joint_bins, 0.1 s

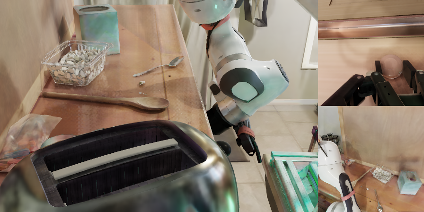R joints -20 53 -42 -134 128 115 -160, 283 -419 97, 66 -15 -74, 10 99 -10, 35. Camera 323 518 702, 2 -89 -45, -100 -3 0

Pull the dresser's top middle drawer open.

129 129 127 128 128 127 129 1
